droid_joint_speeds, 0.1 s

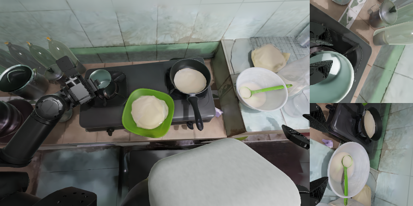R joints 23 -24 -71 -152 5 73 97, 266 -444 385, 74 30 -60, 38 -92 2, 92. L joints -20 67 -20 -117 125 24 78, 488 379 252, 51 23 -83, 49 -87 6, 32. Camera 158 67 911, 33 -1 -95, -2 -100 0

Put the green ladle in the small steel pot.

[0.00, 0.00, 0.00, 0.00, 0.00, 0.00, 0.00, 0.00, 0.00, 0.00, 0.00, 0.00, 0.02, 0.00, 0.00, 0.63]
